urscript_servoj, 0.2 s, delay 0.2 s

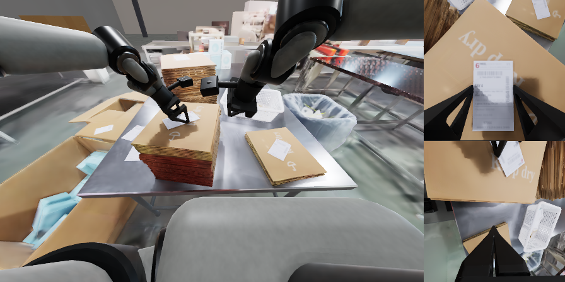R joints -100 50 -69 -133 59 65 -23, 387 0 285, 36 21 -91, 93 -5 35, 0. L joints -94 69 -81 -109 65 44 -38, 457 176 230, 23 -42 -88, -83 -55 5, 75. Torso joints 517. Base. Camera 63 61 499, 69 0 -72, 0 -100 0
servoj([-1.7485, 0.8665, -1.2072, -2.3193, 1.0309, 1.1399, -0.4068]) # right
rq_move(255) # right
servoj([-1.6353, 1.2041, -1.4052, -1.9064, 1.1266, 0.7737, -0.6687]) # left
rq_move(44) # left
set_torso([0.517])
set_base([0.000, 0.000, 0.0000])

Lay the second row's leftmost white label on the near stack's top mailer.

servoj([-1.6355, 1.2034, -1.4087, -1.9129, 1.1237, 0.7645, -0.6585]) # left
rq_move(4) # left
set_base([0.000, 0.000, -0.0005])
